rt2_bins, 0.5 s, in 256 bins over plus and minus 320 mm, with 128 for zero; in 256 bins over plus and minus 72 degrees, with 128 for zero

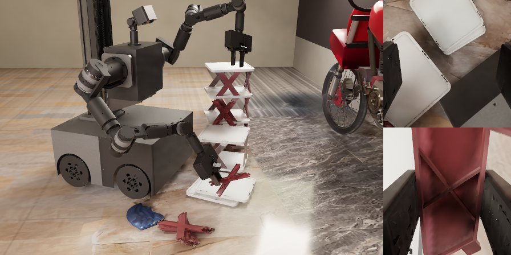R 514 -198 157, 43 23 -87, 6 -97 -23, 31. L 475 230 617, 8 -37 -93, -53 -80 27, 52. Camera 946 -1667 973, -34 88 -34, 93 36 0

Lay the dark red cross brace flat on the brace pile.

0 75 60 100 107 168 93 255 128 128 128 128 128 128 102
